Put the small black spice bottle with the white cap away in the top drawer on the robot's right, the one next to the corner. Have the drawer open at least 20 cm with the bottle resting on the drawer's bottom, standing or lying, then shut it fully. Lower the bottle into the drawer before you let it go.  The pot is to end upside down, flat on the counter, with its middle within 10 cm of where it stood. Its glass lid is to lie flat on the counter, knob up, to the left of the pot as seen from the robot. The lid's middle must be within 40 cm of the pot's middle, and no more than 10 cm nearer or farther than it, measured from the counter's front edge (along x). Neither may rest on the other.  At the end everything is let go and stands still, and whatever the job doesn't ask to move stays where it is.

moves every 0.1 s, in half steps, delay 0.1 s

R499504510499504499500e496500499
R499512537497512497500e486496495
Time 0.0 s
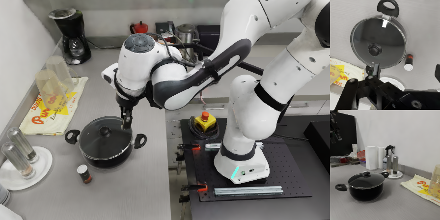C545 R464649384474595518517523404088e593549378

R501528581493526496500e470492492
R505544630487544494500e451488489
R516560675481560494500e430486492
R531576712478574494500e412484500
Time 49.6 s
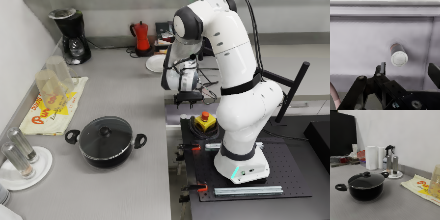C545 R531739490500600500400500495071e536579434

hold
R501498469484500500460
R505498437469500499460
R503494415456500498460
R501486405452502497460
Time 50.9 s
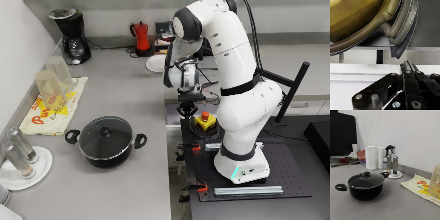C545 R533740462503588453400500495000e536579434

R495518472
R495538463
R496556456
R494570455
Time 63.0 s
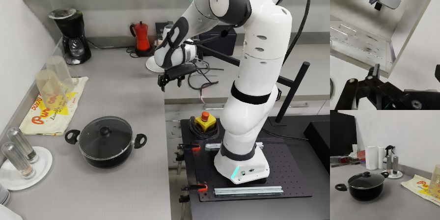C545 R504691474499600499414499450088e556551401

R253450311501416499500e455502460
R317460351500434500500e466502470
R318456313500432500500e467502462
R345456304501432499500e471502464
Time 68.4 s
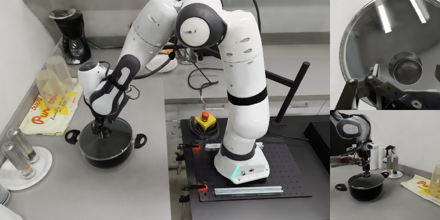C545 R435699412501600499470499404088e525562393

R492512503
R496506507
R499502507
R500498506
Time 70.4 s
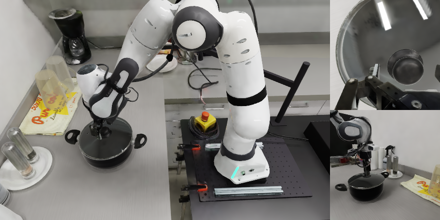C545 R434701412500600500469500405088e523563393

R504498498500500500460
R504498498500500500460
R503498500500500500460
R501500499500500500460
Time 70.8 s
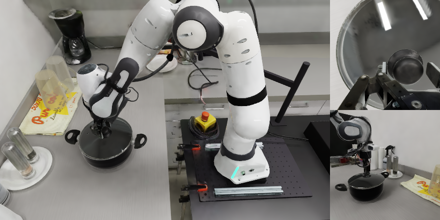C545 R434701412500600500469500405062e524563393

R501500499499500499460
R502506494499500499460
R501508499499502499460
R500508500499502499460
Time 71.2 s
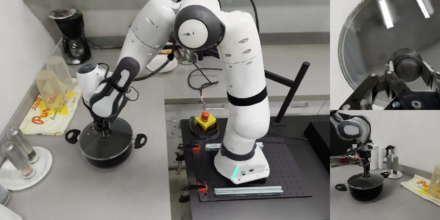C545 R434700412500600501470500405046e524562392

R500508500499502499460
R500508500
R500508500
R500508500
R500508500
R500478500
R500448500
R500418500
R497388500
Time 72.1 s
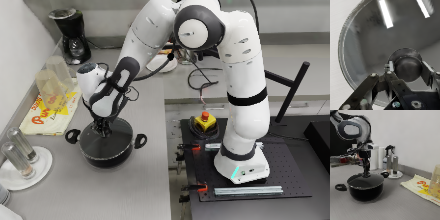C545 R435700412501600500469501405046e525562392

R493394499
R489410498
R490434496498498506490
R491454495
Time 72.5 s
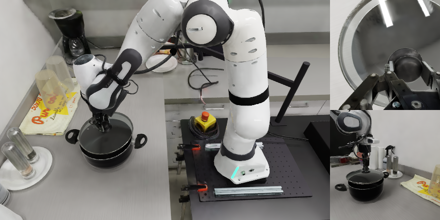C545 R435691412502600500468501405046e529559391

R491462495
R490462496
R491464498
R493470499
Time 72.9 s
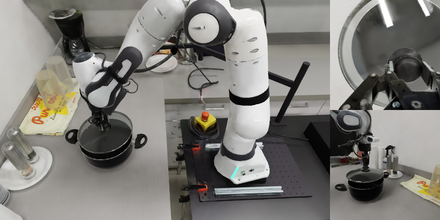C545 R435689412501600500468500405046e530558391

R497480500
R499494501
hold
R500508500
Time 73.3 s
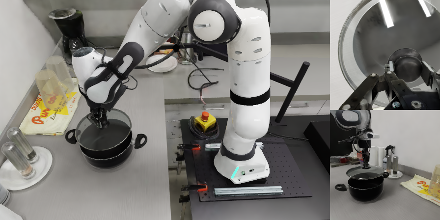C545 R434685412500600499469499405046e532557391

R500508500
R499508499
R499508499
R499508499
R497506500
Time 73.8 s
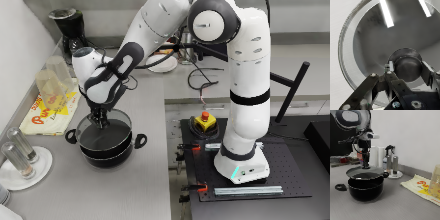C545 R434685412500600499470499405046e532557391

R497502500
hold
R496498502
R497498470501496501490
R498498442501492501490
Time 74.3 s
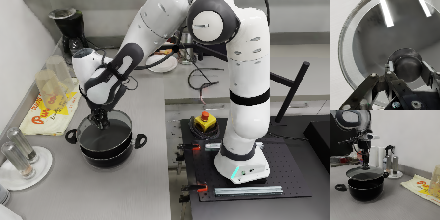C545 R434686411501600499470499405046e532557391

R500498415501490501490
R503498430501492501490
R508498427503492503490
R510496426504492501490
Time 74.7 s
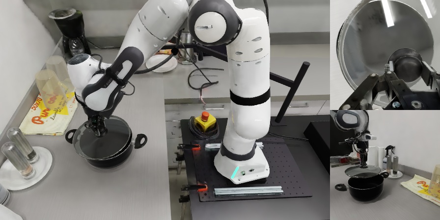C545 R433687401501600498476498403046e531557389

R512494417504492501490
R513490437506494502490
R513488434506494502490
R514488433506492502490
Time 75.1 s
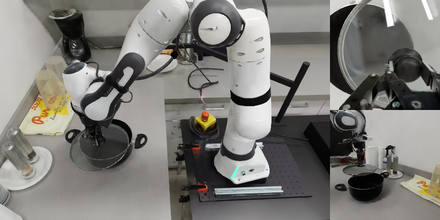C545 R433687389502600497481497402046e531557386

R515490423507490504490
R513490442507494504490
R513490437507494504490
R513490434507492504490
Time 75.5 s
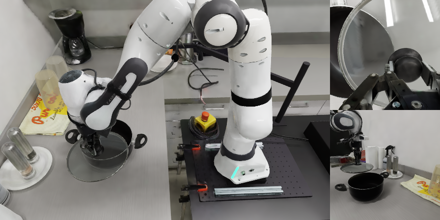C545 R434687377502600497486497401046e532557383

R512490423507490504490
R511492443507492504490
R510492440507492504490
R510492437507492504490
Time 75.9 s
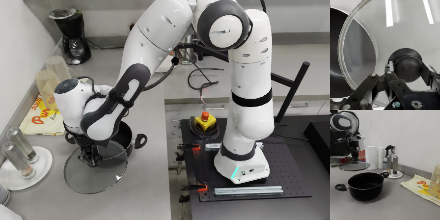C545 R435687366502600497492497400046e532556381

R510494426507490504490
R508494443507494504490
R506502439507494504490
R503510436506492502490
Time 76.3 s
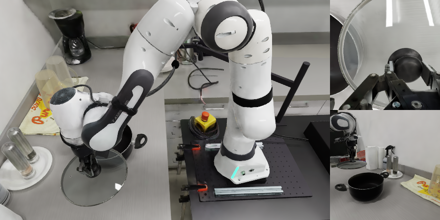C545 R436686355502600497497497400046e532556378

R500514433506492502490
R497538434506494502490
R493558435506496502490
R490568445506498502490
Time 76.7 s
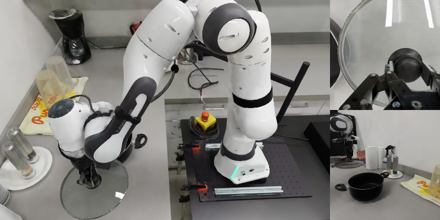C545 R438689345502600497502497400046e530557376

R487582454504500504490
R485590463504502504490
R485594468504502504490
R484598478506502502490
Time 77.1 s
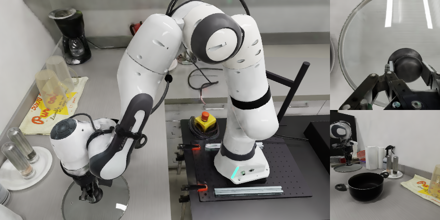C545 R439700337502600497503497400046e523562373

R485596487506502502490
R483586493507502504490
R483570495506502505490
R484556497506502505490
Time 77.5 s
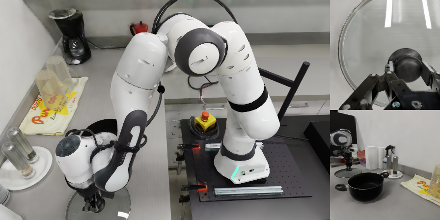C545 R439713335502600497503497400046e516569371

R486546498504502504490
R489538501504500504490
R489532501506500505490
R492528501507500504490
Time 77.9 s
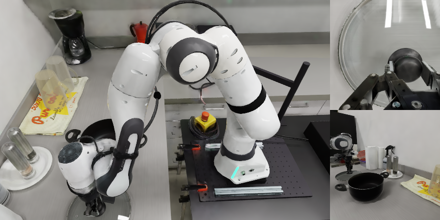C545 R438720334502600497502497400046e512573370

R492524501507500504490
R493522499506500502490
R492522501504500504490
R493524502504502504490
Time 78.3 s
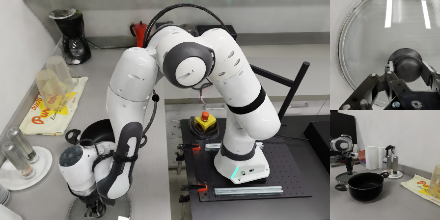C545 R438723334502600498503497400046e510575369

R493518502506500505490
R495514503506500505490
R496508502507500504490
R496508502506500502490
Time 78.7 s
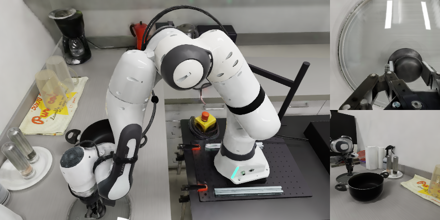C545 R437725334502600497503497400046e509576369

R496506502506502502490
R497506503506502502490
R499506501
R501506501
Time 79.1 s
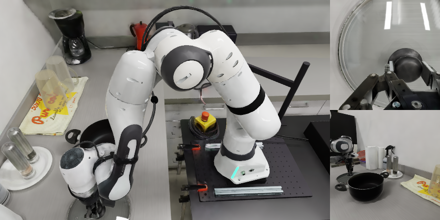C545 R437725334501600499502499400046e509576369

R503508503
R504508504
R504508504
R504508504
